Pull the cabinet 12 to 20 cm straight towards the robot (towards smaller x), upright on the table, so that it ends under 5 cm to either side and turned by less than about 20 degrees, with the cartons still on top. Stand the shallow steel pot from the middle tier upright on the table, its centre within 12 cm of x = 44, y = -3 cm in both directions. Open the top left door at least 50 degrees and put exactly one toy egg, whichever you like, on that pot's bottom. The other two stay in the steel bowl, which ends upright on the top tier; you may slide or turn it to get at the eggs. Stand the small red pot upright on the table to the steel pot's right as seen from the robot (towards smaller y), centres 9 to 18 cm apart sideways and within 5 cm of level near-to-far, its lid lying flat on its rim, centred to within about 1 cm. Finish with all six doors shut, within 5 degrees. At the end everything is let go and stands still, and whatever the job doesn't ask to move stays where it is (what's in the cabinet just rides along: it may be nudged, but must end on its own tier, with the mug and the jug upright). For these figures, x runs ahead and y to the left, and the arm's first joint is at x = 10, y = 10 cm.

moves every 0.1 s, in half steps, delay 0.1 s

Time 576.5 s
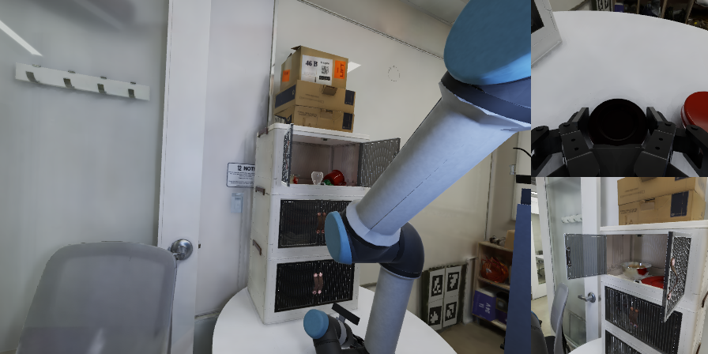C502 R594656451569554548557500418063

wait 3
R502490496
R505478492
R507468489
R510458489
R510454489
R511450491
R512452488
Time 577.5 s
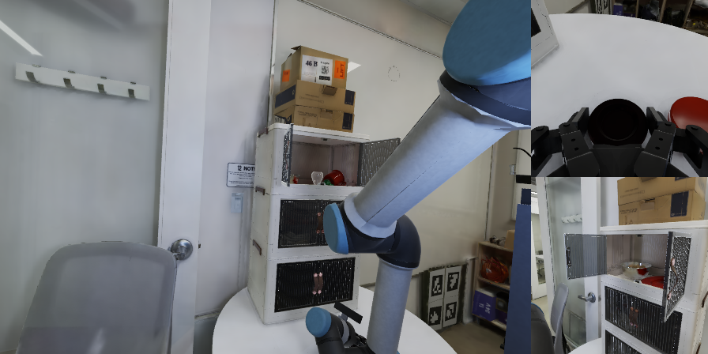C502 R595652448569554548557499418063

R513452487
R517458482
R520462479
R522470475
R523476472
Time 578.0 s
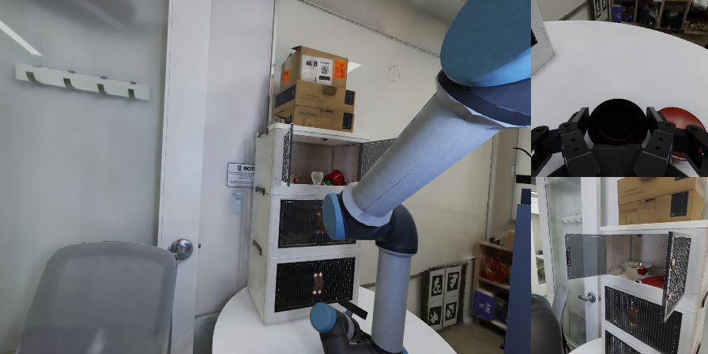C502 R598647445569554548557499418063

R525482471
R526488470
R526490470
R526492470
R527494467
